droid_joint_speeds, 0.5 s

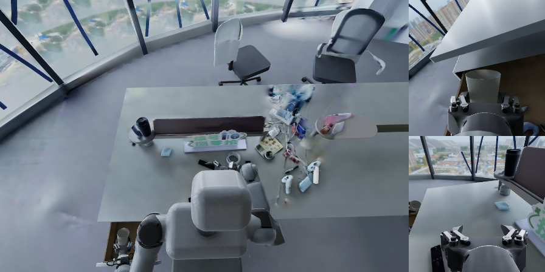R joints 113 -67 -154 116 -6 -30 -72, 372 -1 451, 21 84 -50, 97 -25 0, 89. L joints 122 -73 -54 -75 -9 -27 -2, 7 564 177, 71 36 -60, 12 -91 -40, 66. Camera -82 6 1701, 49 -1 -87, -2 -100 0

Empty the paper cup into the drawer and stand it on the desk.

[0.00, 0.00, 0.00, 0.00, 0.00, 0.00, 0.00, 0.00, 0.43, -0.09, -0.20, -0.51, -0.80, 0.00, 0.33, 0.35]
